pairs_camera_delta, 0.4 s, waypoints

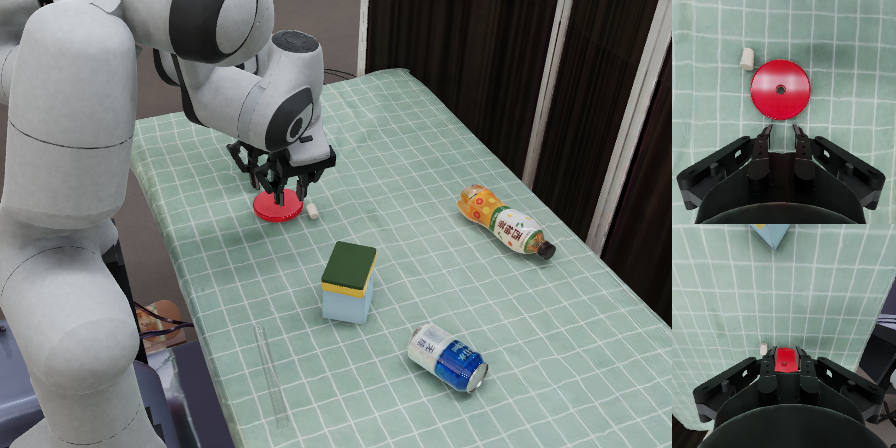R -81 -54 1332, -7 64 77, -92 25 -29, 30. L -141 -91 1497, 6 88 46, -92 23 -31, 30. Camera 901, 0 -77 -63

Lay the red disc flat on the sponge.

R: position x=-1 y=+40 z=+56 rotation rx=-0.9 ry=+0.2 rz=+0.7 grip=-1 | L: position x=+4 y=-2 z=+6 rotation rx=+0.9 ry=+0.6 rz=+0.1 grip=+1
